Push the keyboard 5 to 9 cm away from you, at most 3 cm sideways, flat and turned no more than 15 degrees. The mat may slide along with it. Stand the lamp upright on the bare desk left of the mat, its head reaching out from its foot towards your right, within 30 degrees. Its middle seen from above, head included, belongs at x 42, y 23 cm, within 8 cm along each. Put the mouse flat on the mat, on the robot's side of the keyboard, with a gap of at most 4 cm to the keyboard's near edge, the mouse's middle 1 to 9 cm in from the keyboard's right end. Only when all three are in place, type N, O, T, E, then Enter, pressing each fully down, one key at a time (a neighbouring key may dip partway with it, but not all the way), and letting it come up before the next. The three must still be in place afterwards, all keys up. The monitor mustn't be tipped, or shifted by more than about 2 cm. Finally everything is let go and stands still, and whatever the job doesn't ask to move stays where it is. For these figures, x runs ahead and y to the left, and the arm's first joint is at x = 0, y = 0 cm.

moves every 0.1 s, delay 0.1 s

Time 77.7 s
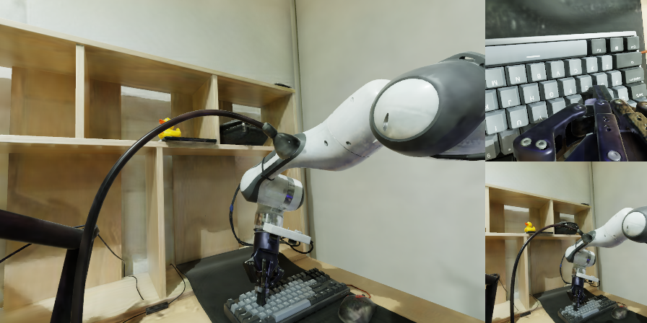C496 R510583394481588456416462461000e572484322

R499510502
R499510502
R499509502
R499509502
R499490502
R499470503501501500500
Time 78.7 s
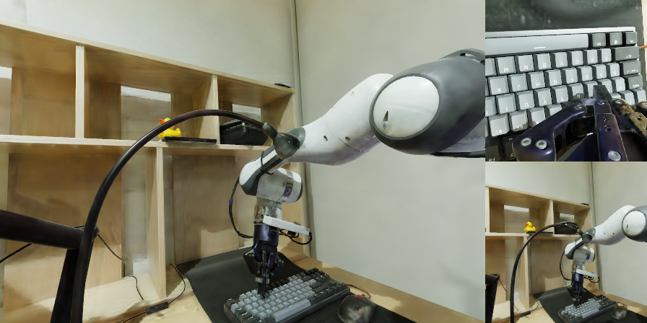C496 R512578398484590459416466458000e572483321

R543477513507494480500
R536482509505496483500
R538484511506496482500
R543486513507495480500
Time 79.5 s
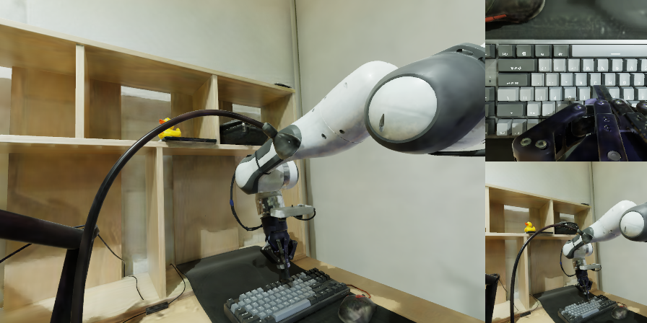C496 R531574408516595473416499445000e569481319

R538495513506496483500
R542499515507495481500
R536499513506496484500
R534501514507496484500
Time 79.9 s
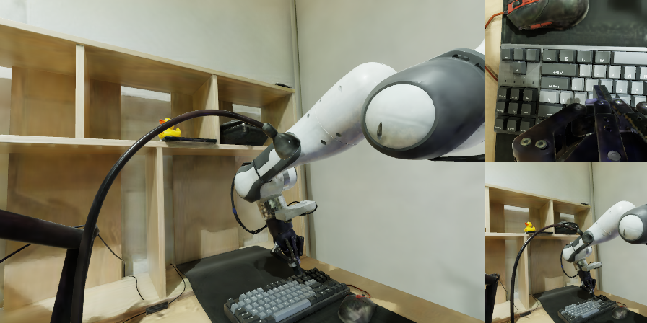C496 R541574412532593480420515441000e567482318

R533501514507496485500
R533501514507496486500
R528499510506498488500
R520503505504499492500
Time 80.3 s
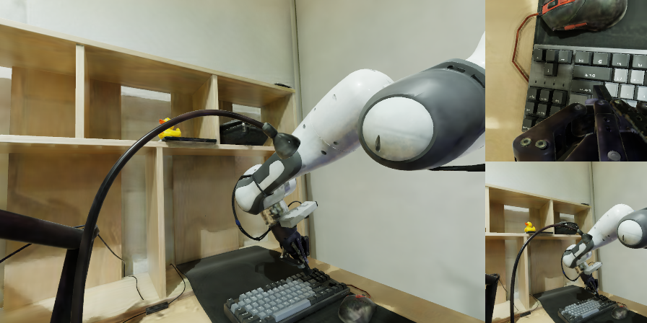C496 R549576416545589487426528438000e565484318

R513505502503500495500
R509506501502501496500
R508505500502501497500
R508505501502502497500
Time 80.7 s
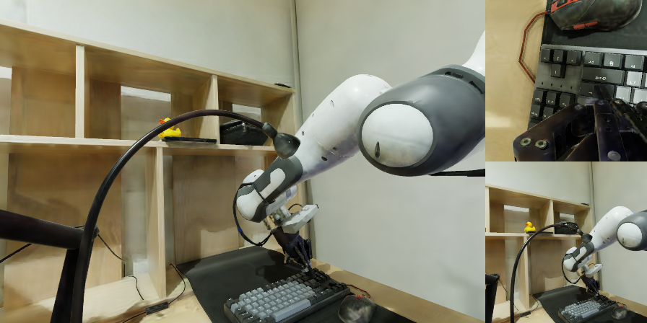C496 R551579417548587489428531438000e565485318

R507504501502502497500
R507504502502502497500
R506503502503501498500
R506500503503501498500
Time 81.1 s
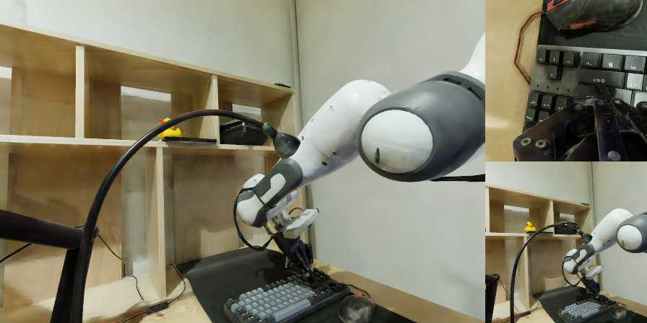C496 R552582416548587489428532438000e564487318

R506497503503501498500
R507495501502502497500
R507494501502502497500
R507494501502502497500
R507494501502502497500
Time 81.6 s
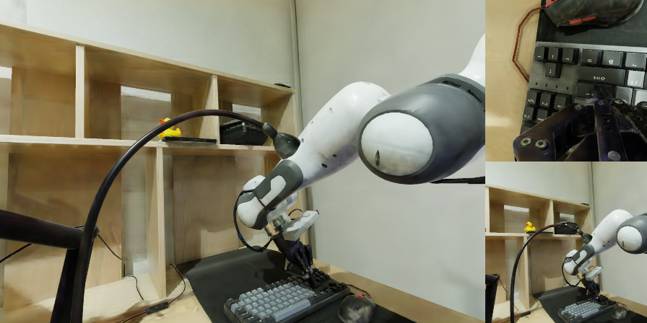C496 R552583417548587490428532438000e564487318

R506495500
R504496499
R502497498
R501497497
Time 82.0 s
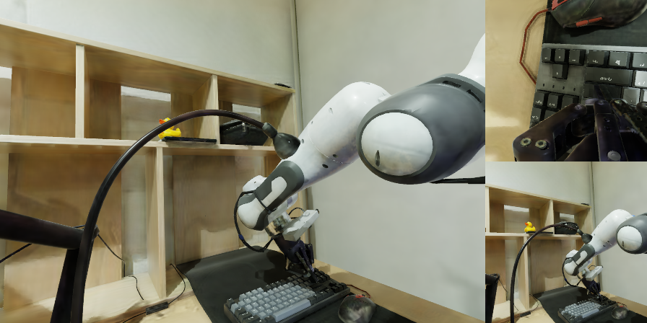C496 R553582418550586491429535440000e564487318

R500498497
R500498497
R500498497
R500498497
R500499497
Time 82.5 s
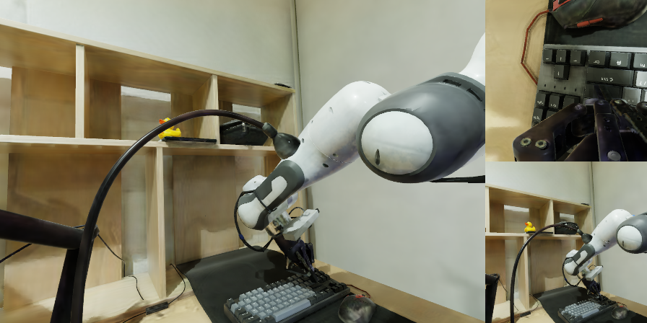C496 R553582418550586491429536440000e564487318

R500500498
hold
hold
hold
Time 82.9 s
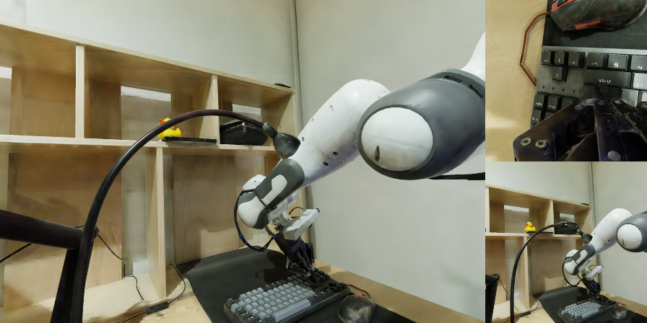C496 R553581417550586490428535440000e564486318

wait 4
R501504499
R501507498499499500500
R502509497
R502510498
R502511499499499500500
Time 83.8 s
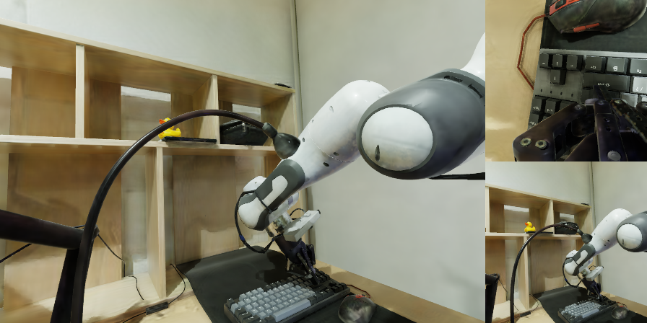C496 R554583416550586489428534439000e565486318

R500512502
R499513504
R499512504
R499511504
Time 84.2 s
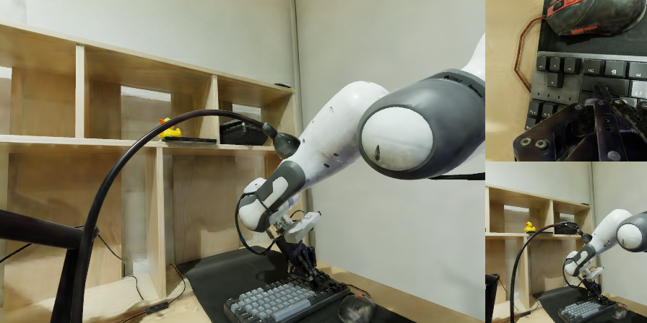C496 R554584415550586488428534439000e565487318

R499511504
R499511504
R499511504
R499511504
R499511504
R499511504
R500511504
R500510503
R500510502
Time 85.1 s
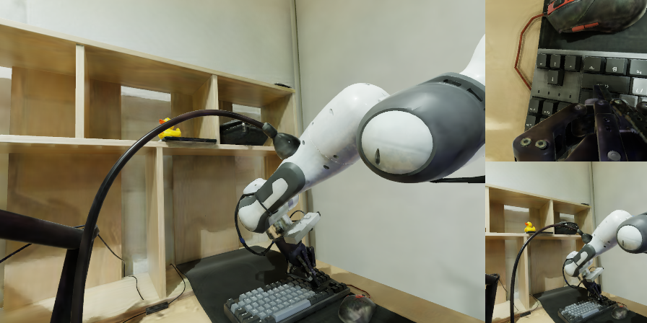C496 R554584416550586489429534439000e565487318

R500510502
R500510502
R500510502
R500510502
R500510502
R500510502
R500510502
R500510502
R499490503501499501500
R498471505
R502448499500501507514
R506427492499502513514
R510424484497504516535
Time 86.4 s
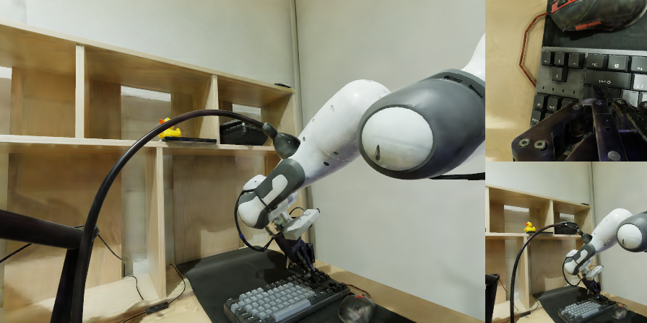C496 R553579418549587490428534440008e566484318

R509430476496505518526
R508440471495505518540
R506447469495504518540
R506451469496504518540
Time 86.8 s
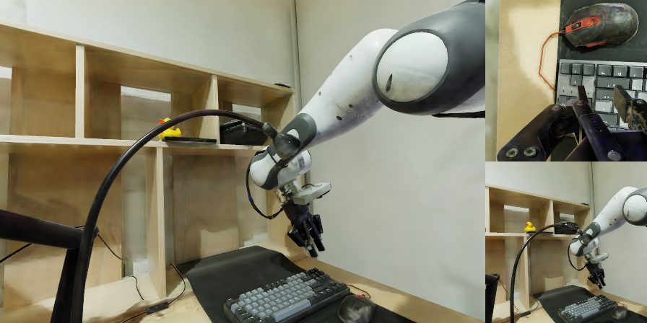C496 R557560416536592486421522442038e572468315

R506450470496504518540
R504463475497503513536
R501476480498502509526
R498488484499501506517
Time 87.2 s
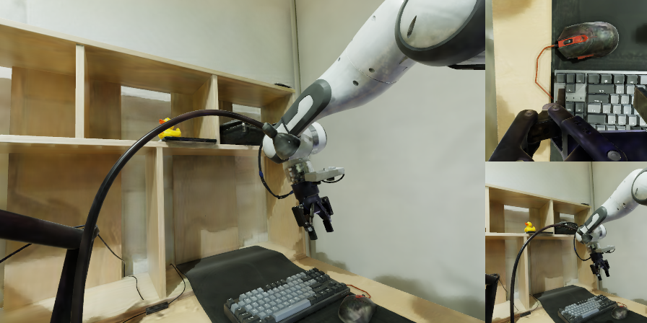C496 R560548412524596483417511445075e578456311

R495495487499500505508
R495497490499500504500
R496495493500500504500
R498494495501500503500
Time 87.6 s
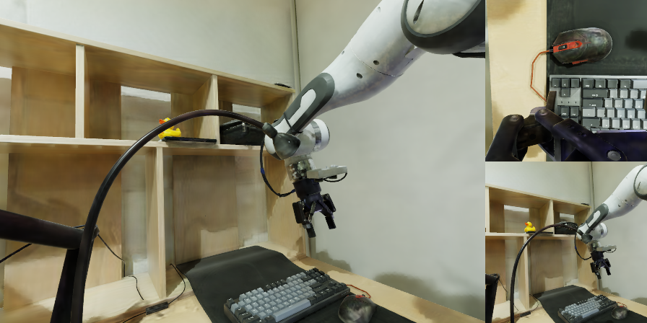C496 R559547409522596481417508445088e579454310

R499494497
R500495498
R500498499
hold
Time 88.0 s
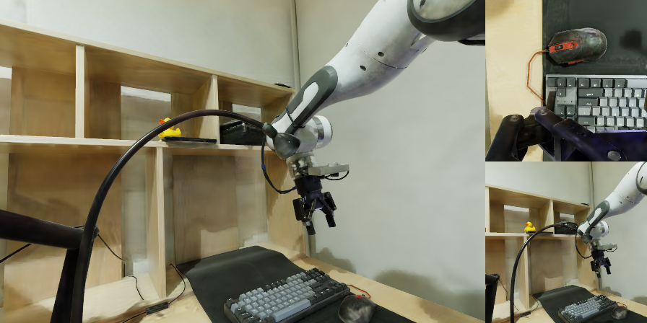C496 R559545408519596481416506445088e579451308

R500502501
R500502502
R500502502
R500501503
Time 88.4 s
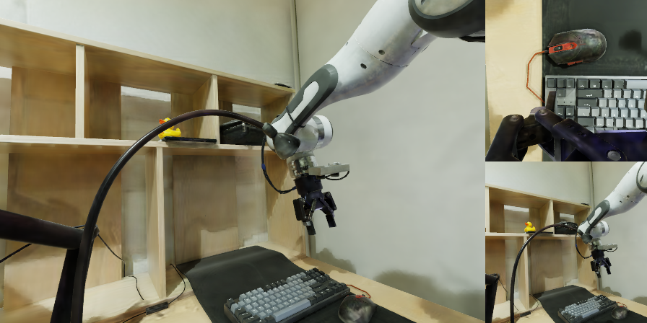C496 R559545407519596482417506445088e579451307

R500501503
R500501503
R500501502
R500501502
R500501502
R500501502
R499501502
R499500502
R499500502
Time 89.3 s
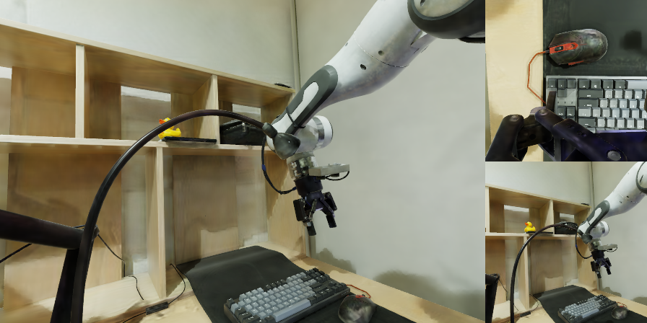C496 R559546407520596482417507445088e579451307

R499499502
hold
hold
hold
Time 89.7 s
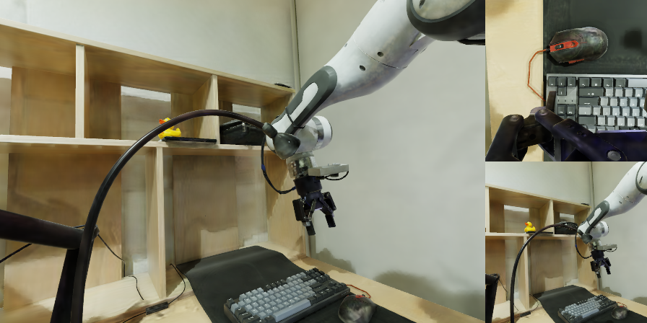C496 R559546408520596482417507445088e579451308

hold
hold
hold
hold
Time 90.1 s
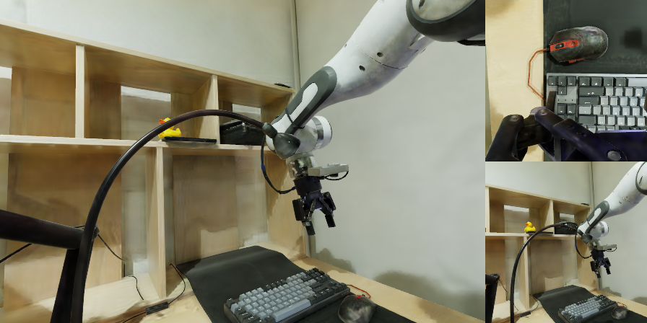C496 R558546408520596482417507445088e579451308

done
